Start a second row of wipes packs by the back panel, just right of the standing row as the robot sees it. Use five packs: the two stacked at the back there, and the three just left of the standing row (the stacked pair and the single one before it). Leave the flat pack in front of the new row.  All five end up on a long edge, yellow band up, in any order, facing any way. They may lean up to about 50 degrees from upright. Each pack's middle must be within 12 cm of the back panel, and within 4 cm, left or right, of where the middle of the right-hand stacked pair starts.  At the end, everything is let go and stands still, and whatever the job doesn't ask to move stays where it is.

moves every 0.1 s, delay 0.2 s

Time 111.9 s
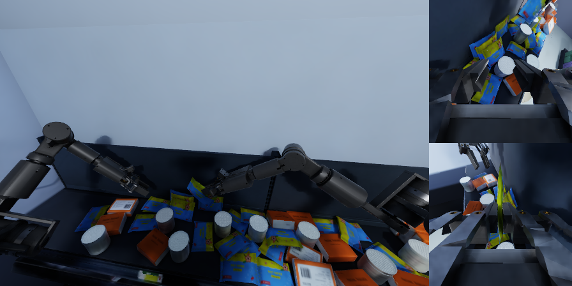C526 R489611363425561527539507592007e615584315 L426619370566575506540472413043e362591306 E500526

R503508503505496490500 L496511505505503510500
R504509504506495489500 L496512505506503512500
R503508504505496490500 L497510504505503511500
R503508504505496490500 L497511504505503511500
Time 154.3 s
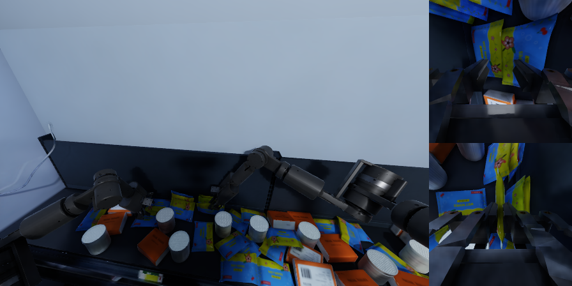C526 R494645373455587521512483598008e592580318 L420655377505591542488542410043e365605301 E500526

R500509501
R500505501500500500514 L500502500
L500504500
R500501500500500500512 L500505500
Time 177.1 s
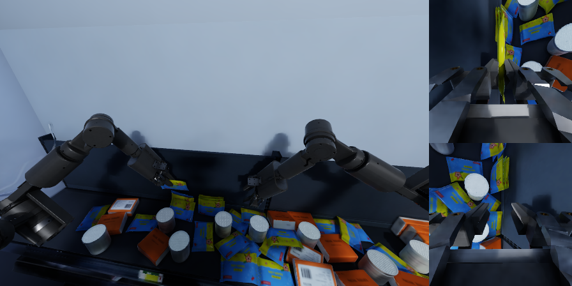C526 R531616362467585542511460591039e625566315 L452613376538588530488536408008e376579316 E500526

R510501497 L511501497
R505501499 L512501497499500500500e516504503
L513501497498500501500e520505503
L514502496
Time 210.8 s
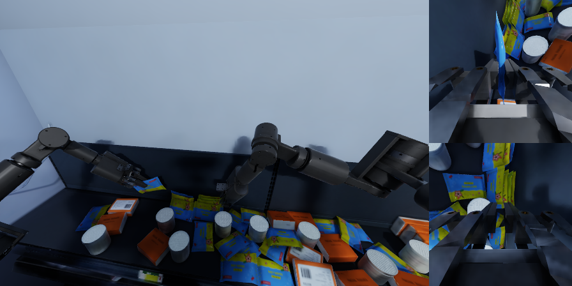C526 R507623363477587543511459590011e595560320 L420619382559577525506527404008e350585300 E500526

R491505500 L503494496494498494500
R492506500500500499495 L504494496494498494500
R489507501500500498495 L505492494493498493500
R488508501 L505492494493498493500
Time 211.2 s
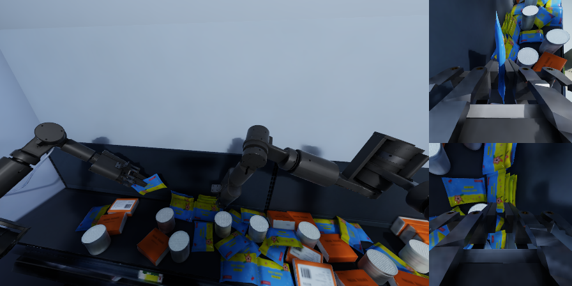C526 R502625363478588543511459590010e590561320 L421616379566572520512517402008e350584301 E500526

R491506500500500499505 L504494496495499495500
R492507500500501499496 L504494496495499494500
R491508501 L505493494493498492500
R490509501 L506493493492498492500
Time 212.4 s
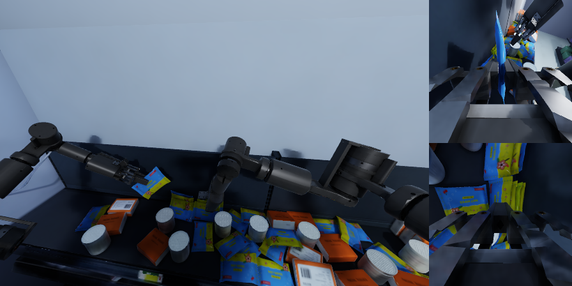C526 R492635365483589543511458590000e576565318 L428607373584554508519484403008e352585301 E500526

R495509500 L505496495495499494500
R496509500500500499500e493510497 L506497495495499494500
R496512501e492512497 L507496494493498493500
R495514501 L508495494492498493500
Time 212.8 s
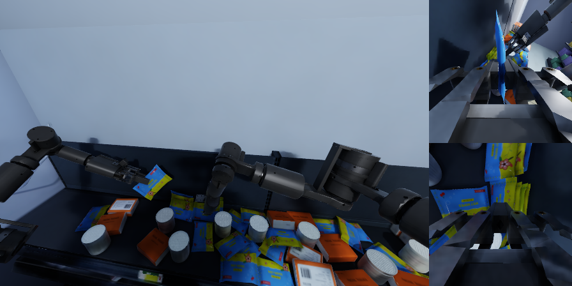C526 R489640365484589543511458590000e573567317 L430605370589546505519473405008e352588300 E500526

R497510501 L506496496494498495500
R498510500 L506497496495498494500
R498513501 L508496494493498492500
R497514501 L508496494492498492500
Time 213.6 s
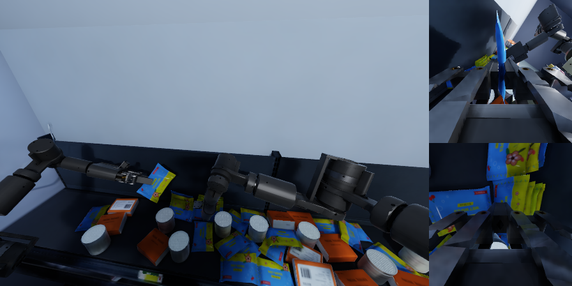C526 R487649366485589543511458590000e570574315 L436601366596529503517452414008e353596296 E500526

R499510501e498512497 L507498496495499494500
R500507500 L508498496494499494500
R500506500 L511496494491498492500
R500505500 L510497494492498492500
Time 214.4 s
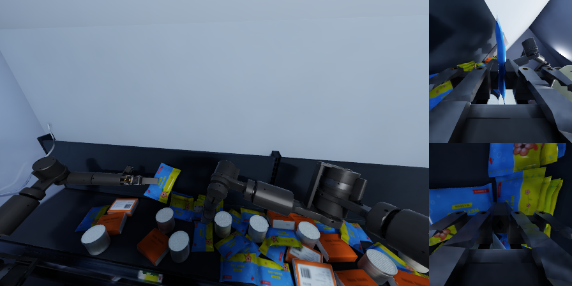C526 R487656367485589543511458590000e569579314 L445598362600507504508431428008e355608290 E500526

R500504501 L509499496492498493500
R500504500 L509499497493498493500
R500504500e498508498 L508499497495498494500
R500503500e498508498 L507500497495499495500
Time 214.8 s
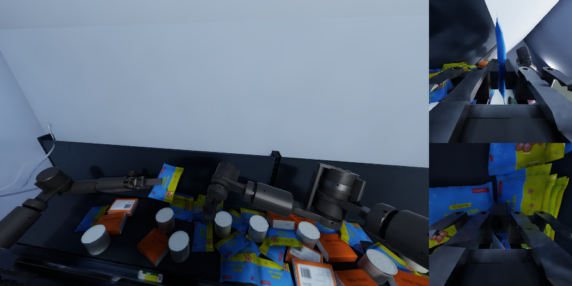C526 R487658367485589543511458590000e569580314 L449597360600496507502423436008e356613285 E500526

L506500498495499495500
L506499498495499495500
L505499498496499496500
L505500499496499497500
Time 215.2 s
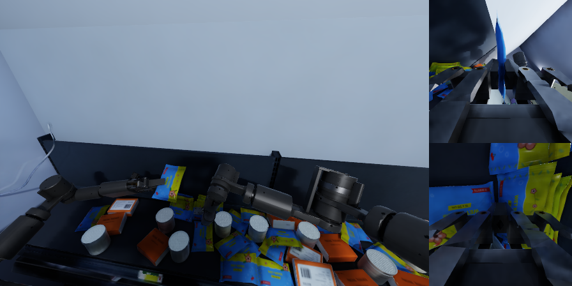C526 R487659367485589543511458590000e569582313 L452597359599488510496419442008e358618282 E500526

L505500499496499497500
L503500499498499497500
L503500499498500497500
L503500499497500498500
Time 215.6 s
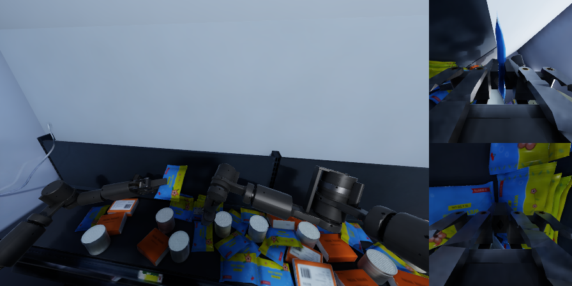C526 R487659367485589543511458590000e569582313 L454596359598484512493416446008e359621279 E500526

L503500499498499498500
L503500499498499497500
L503500499497499497500
L504500499497500498500
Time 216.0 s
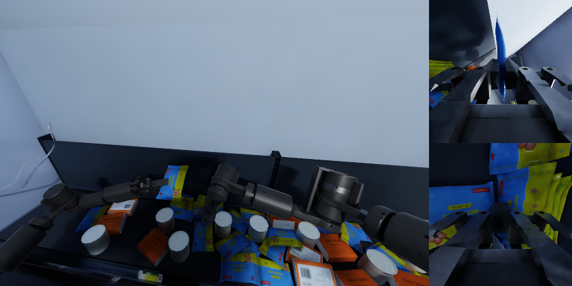C526 R487659367485589543511458590000e569582313 L455596358597481514491415449008e360623278 E500526

L504500499498500498500
Re498506498 L503500499498499497500
Re498506498 L503500499497499497500
L503500499497499498500
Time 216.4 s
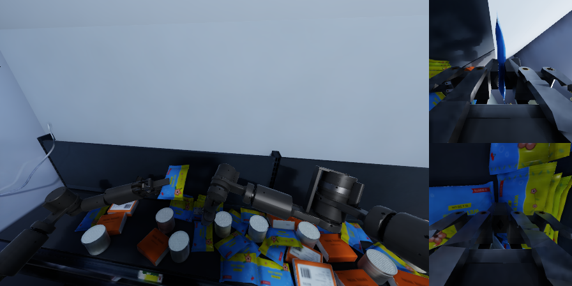C526 R487659367485589543511458590000e569582313 L457596358596478515488413452008e362625276 E500526

L503500499498500498500
hold
hold
hold
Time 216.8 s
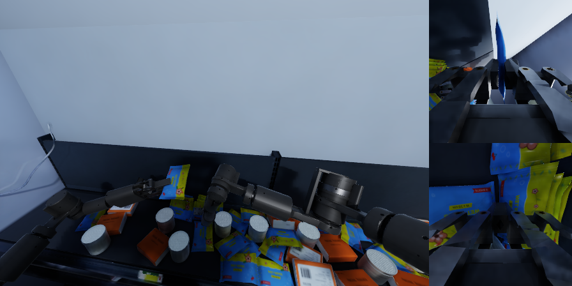C526 R487659367485589543511458590000e569583313 L458595357595475517485412454008e363626275 E500526

hold
hold
R500500502
R500501504
R500501504
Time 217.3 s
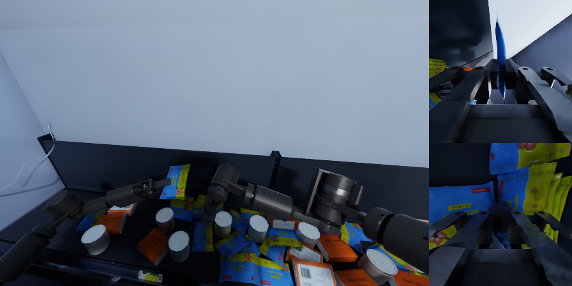C526 R487659367485589543511458590000e569583313 L458595357595475517485412454008e363626275 E500526

R500500504
R500500502
R500499502
R500499503
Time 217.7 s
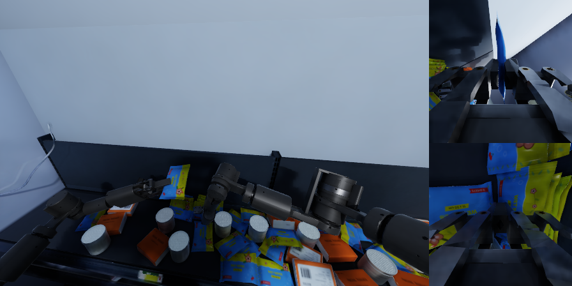C526 R487659368485589543511459590000e568583313 L458595357595475517485412454008e363626275 E500526

R500499503
R501500503
R501499504
R500499503
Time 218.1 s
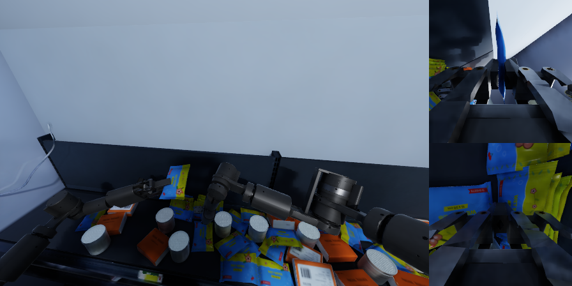C526 R487659368484589542511459591000e568583313 L458595357595475517485412454008e363626275 E500526

R500499504
R501499504
R501500503
R500500503
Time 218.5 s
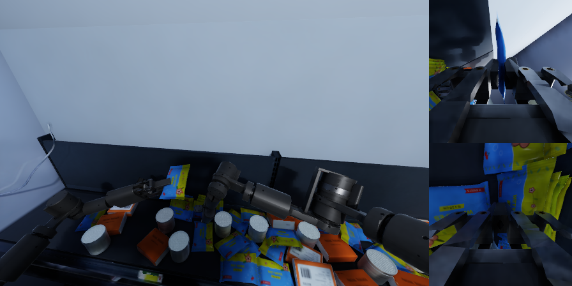C526 R487659370484589542511459591000e568582313 L458595357595475517485412454008e363626275 E500526

R500499503
R501499503
R501500502e498505498
Re498505498
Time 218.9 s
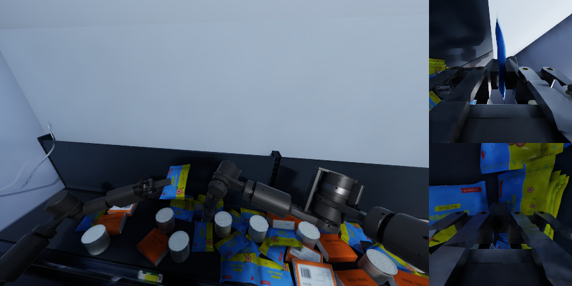C526 R487658371485589542511459591000e568582313 L458595357595475517485412454008e363626275 E500526

hold
hold
hold
R499495497
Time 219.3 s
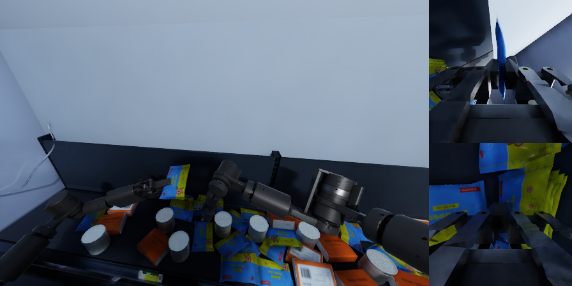C526 R487658371484589542511459590000e568583313 L458595357595475517485412454008e363626275 E500526

R499491493
R499493495
R501493498500499502514
R502489498501498504507
R503488498501498504505
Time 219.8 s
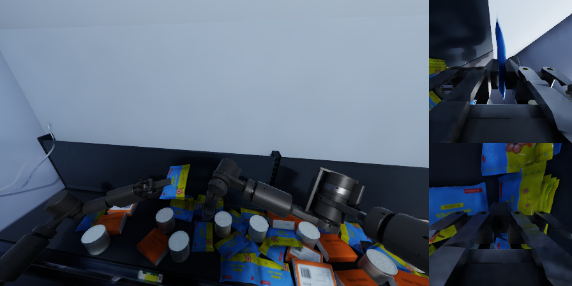C526 R487655370483589543511458590002e570582314 L458595357595475517485412454008e363626275 E500526

R503489498501498504500
R503488498501498505500
R503488498501498504505
R504489499501498504508
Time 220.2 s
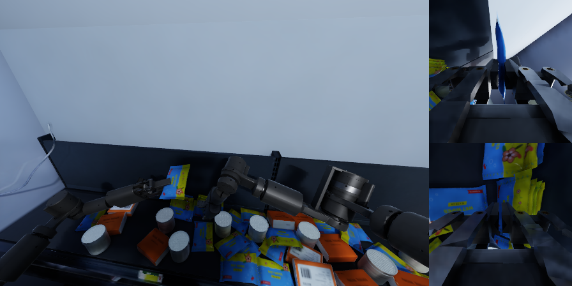C526 R489649369476587544511458590005e577583316 L458595357595475517485412454008e363626275 E500526

R503488498501498505507
R502489498501498505500
R502488499498501507500
R502487499495504510500
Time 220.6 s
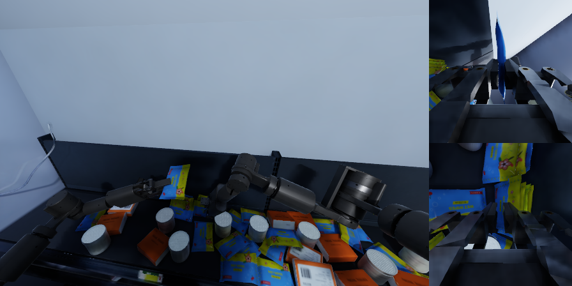C526 R490644368469584544511457590011e585583317 L458595357595475517485412454008e363626275 E500526

R502489500496503510500
R502490500496503510506
R502488500494504511506
R502489500495504509500
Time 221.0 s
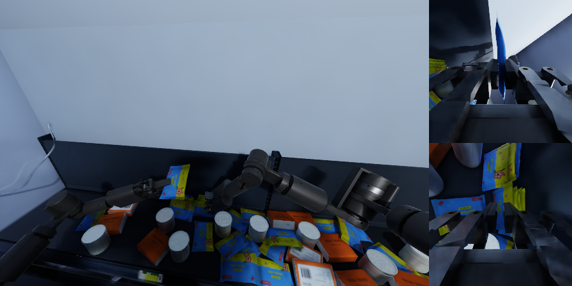C526 R490639368460582541520464591011e592585317 L458595357595475517485412454008e363626275 E500526

R502489499495504510500e512513496
R501488498494504511500e514515495
R501490499495503509500
R501489499496503510505
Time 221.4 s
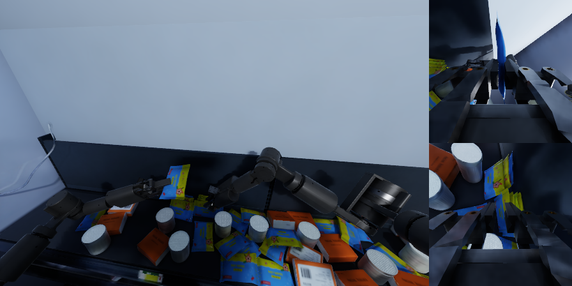C526 R490633368449578537530475592015e598589316 L458595357595475517485412454008e363626275 E500526

R501487499495504511505
R502489499495504510500
R501489499495504510500
R501488498495504511500
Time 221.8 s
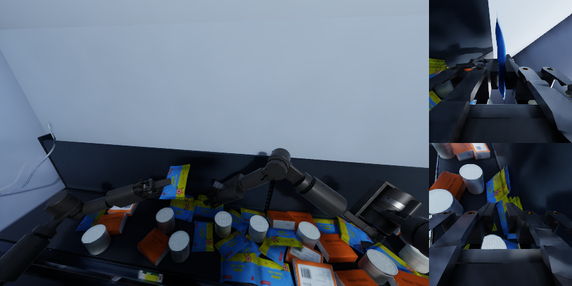C526 R491628367440572535538488592019e604593314 L458595357595475517485412454008e363626275 E500526

R501489498495503510500
R501490498495503509506
R500487498495504511506
R500489499495503510505
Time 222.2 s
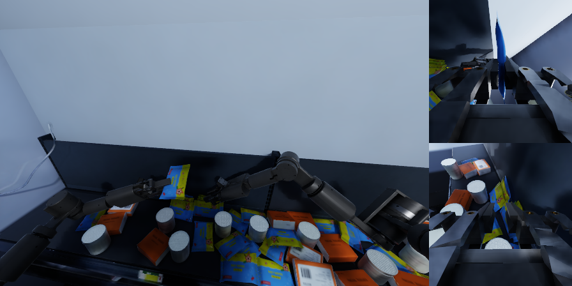C526 R491623367431564533544501590019e609597312 L458595357595475517485412454008e363626275 E500526

R500489498495503510500
R500487497495504511500
R500490498495504509500
R500490498495504510506
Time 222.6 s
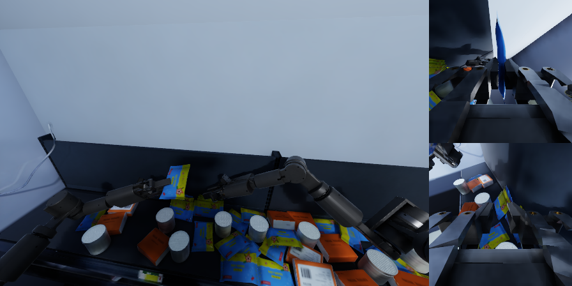C526 R491616365422554532547517586024e613603308 L458595357595475517485412454008e363626275 E500526

R499487496495504511506e503518488
R500490497495503509500
R499490497495503510500
R498488496495504511500
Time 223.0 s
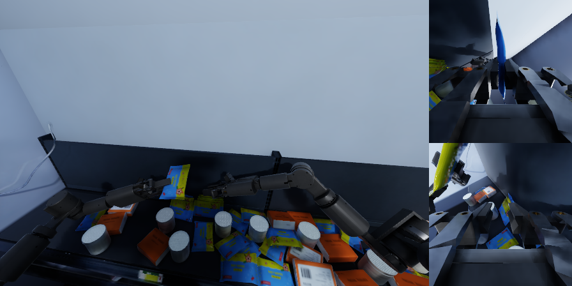C526 R491612365417546533549529582028e615608305 L458595357595475517485412454008e363626275 E500526

R499490496496503509500
R498490495495503510506
R497489494494504511506
R498491495495504510500
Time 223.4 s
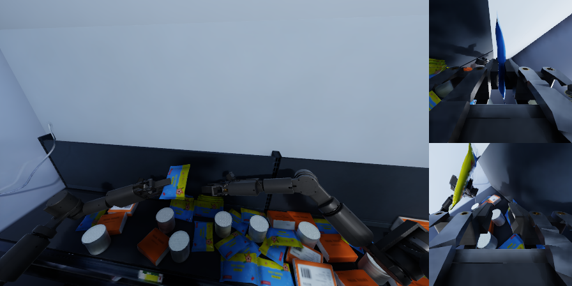C526 R490606363413535534547543577029e615613300 L458595357595475517485412454008e363626275 E500526

R497491495496503510500
R496490493495504511500
R497491494495504510500
R496493493496503509506
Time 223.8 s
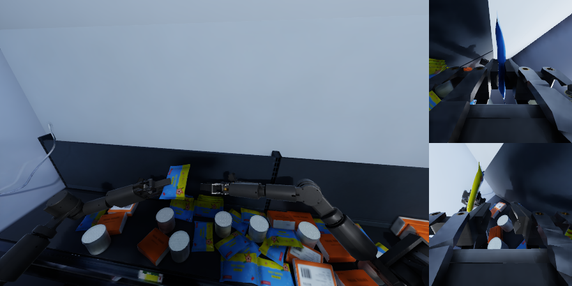C526 R489602361410523537544556571033e615619294 L458595357595475517485412454008e363626275 E500526

R494493492495504511506
R494494493495503510500
R494496492495503510500e495512485
R493496490494504511500e493515480
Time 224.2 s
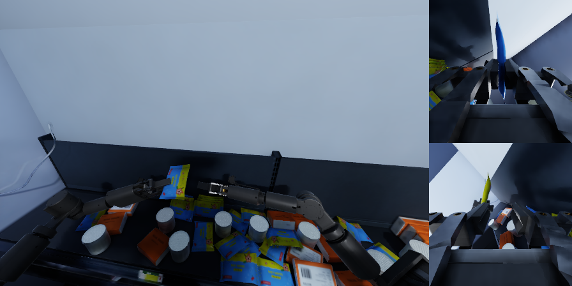C526 R486598357409511541537569563037e613627287 L458595357595475517485412454008e363626275 E500526

R494497491495503509500
R493498492496503509506
R492499490495504511506
R493500491495504510500
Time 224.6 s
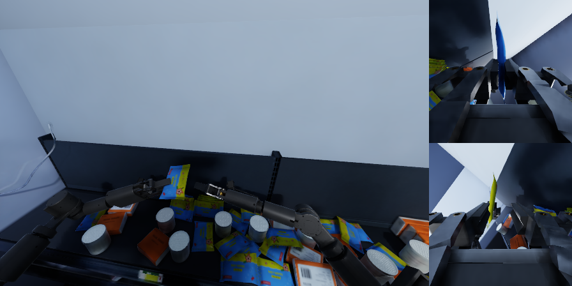C526 R484596354411502545530577556038e609632279 L458595357595475517485412454008e363626275 E500526

R492501491495504510500
R491501490494504511500
R493502491495503510500
R492500499498501505500e493503494
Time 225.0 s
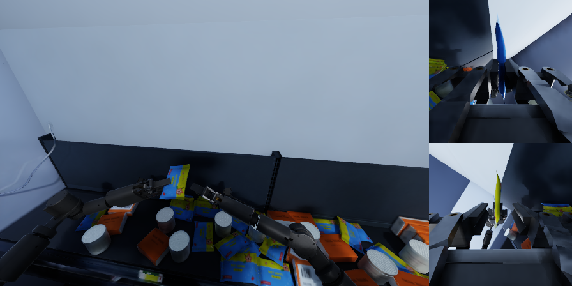C526 R480596349415490551519586547042e602639268 L458595357595475517485412454008e363626275 E500526

R490500504
R491499506
R493498505
R493499504
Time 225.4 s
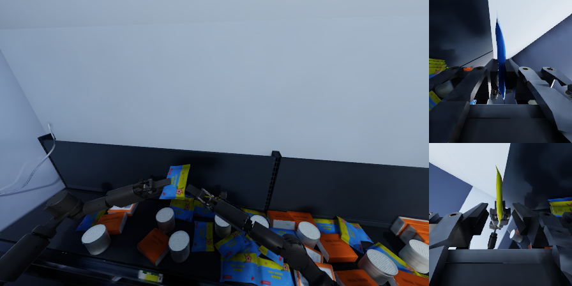C526 R477596350416488552515588545042e598640264 L458595357595475517485412454008e363626275 E500526

R493499504
R494499504
R495499504
R495499503
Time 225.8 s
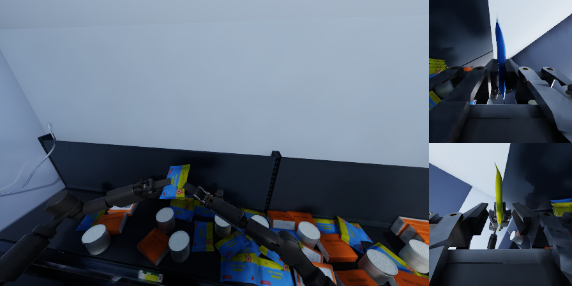C526 R474596351416488552515588545042e595639266 L458595357595475517485412454008e363626275 E500526

R496499503
R497500502
R497500502
R497500502
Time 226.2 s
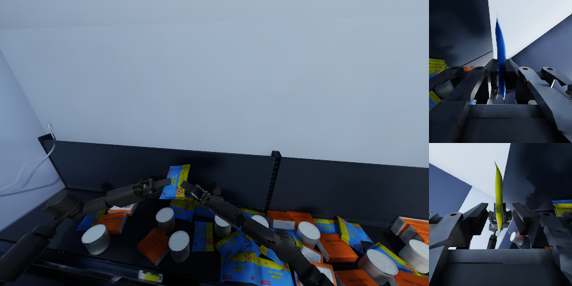C526 R472596353416488552515588545042e593639268 L458595357595475517485412454008e363626275 E500526

R497499502
R497499502
R497500502
R497500502
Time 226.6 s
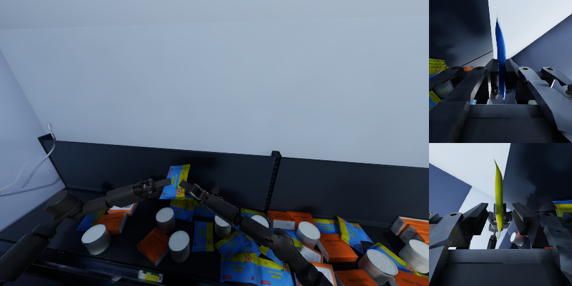C526 R470595354416488552515588545042e592639268 L458595357595475517485412454008e363626275 E500526

R498500502
R498499502
R497500502
R497500502
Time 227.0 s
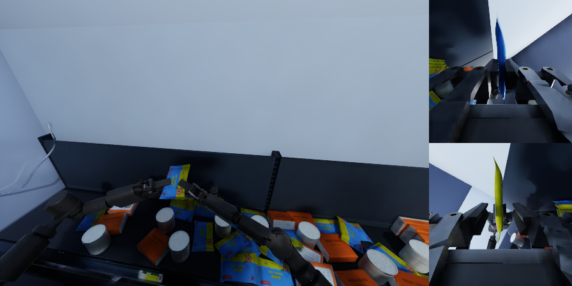C526 R469595354416488552515588545042e591638269 L458595357595475517485412454008e363626275 E500526

R497499502
R498499502
hold
hold
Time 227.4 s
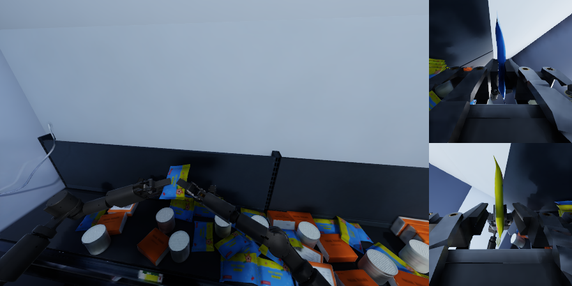C526 R468595355416488552515588545042e590638270 L458595357595475517485412454008e363626275 E500526

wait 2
R500500500500500500495
R499499499500500500495
R499499499500500500495
R500500500500500500492
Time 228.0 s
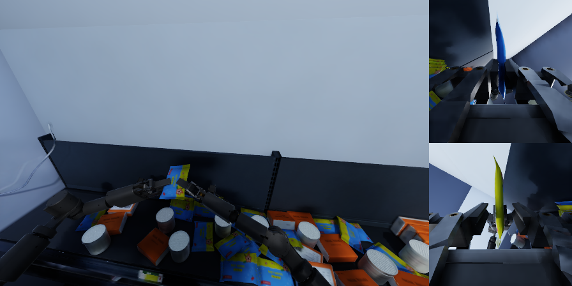C526 R468595355416488552515588545039e590638270 L458595357595475517485412454008e363626275 E500526

R500500500500500500495
R500500500500500500492
R500500500500500500492
R500500500500500500495
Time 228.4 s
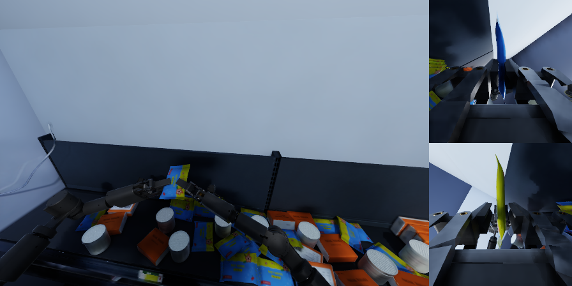C526 R467594355416488552515588545029e589638270 L458595357595475517485412454008e363626275 E500526

R500500500500500500492 L500500501500500500525
R500500500500500500492 L500501500500500500525
R500500500500500500495 L500501500500500500518
R500500500500500500494
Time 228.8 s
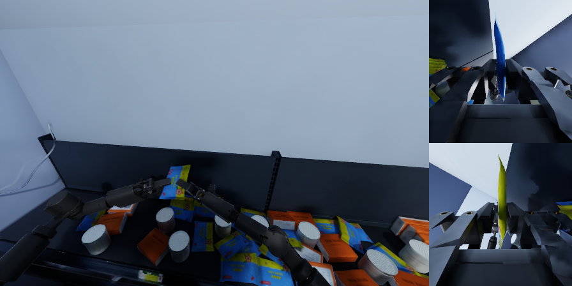C526 R467594355416488552515588545018e589638270 L458595358595475517485412455022e363626275 E500526

R500500500500500500495
R500500500500500500495
R500500500500500500495
R500500500500500500495
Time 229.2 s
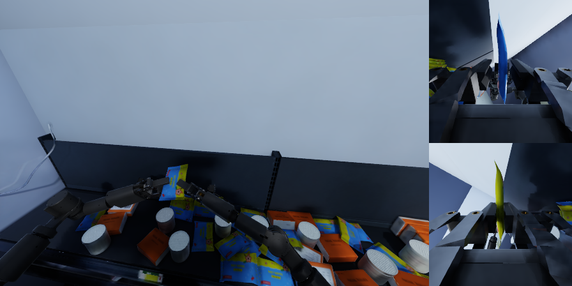C526 R467594355416488552515588545011e589638270 L458595357595475517485412455032e363626275 E500526

R500501500500500500495
R500501500500500500495
R500501500500500500495
R500500500500500500495
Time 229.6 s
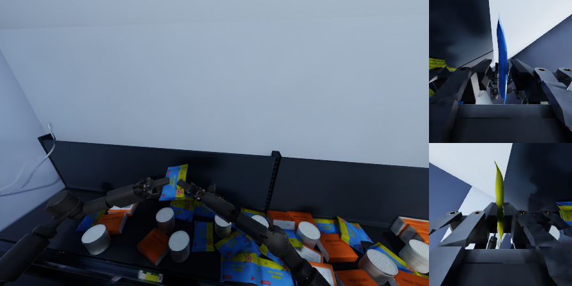C526 R467594355416488552515588545008e589638270 L458596357595475517485412455032e363626274 E500526

R500500500500500500506 L494502499500500500506
L488504498500500500506
L489503498500500500505
L489503498500500500508
L487504498500500500508
L489504498500500500506
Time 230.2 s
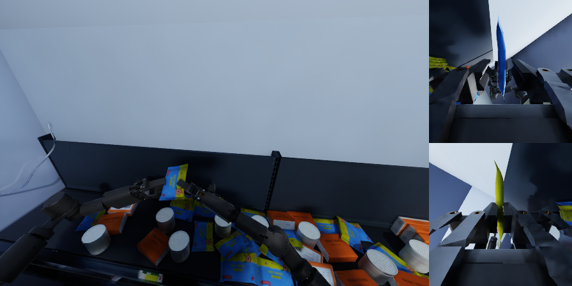C526 R467594355416488552515588545008e589638270 L455596356595474516484412455037e362626274 E500526

R505502500502497494500 L489503498
R511504501505493488500 L487502499
R509503502504495491500 L490502500
R509503503504495491500 L491502500
